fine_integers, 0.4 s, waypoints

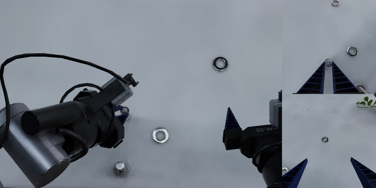R 346 -215 126, 81 14 -57, 15 -99 -2, 103. L 347 50 67, 40 -49 -78, -78 -63 -1, 18. Camera 144 6 893, 28 1 -96, 3 -100 0
34553,-21489,12595,-26991,-1860,-14134,10340,34691,4986,6736,24549,-11719,8773,1798

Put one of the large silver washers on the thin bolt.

34553,-21489,12595,-26991,-1860,-14134,10340,34633,4962,4341,24539,-11725,8770,0
